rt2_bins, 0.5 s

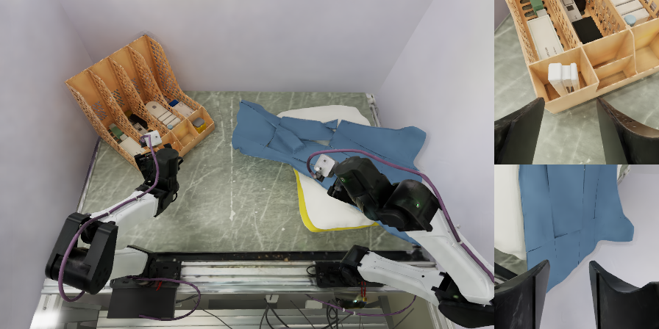R 176 -276 295, 73 -6 -68, 61 -38 69, 45. L 337 302 125, 83 43 -35, 46 -89 -1, 60. Camera -182 40 963, 52 -3 -85, -1 -100 4

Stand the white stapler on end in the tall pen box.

0 128 128 128 128 128 128 129 96 109 170 129 128 129 88
